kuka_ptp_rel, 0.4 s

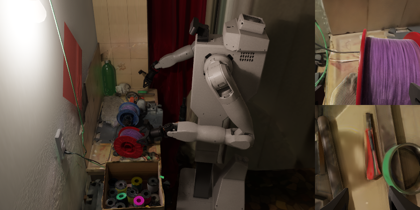R joints -6 -71 32 88 -84 -35 -3, 543 -512 126, 49 16 -86, 3 -98 -17, 42. L joints -32 3 2 -125 5 27 1, 435 234 201, 92 -4 -40, -2 -100 4, 89. Camera 127 1578 1379, 12 -82 -56, -99 -14 0

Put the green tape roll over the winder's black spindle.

R: PTP_REL {A1 -1.02, A2 -2.03, A3 2.37, A4 -0.65, A5 -2.94, A6 1.02, A7 -1.03}
R: GRIP(42.3)
L: GRIP(89.1)
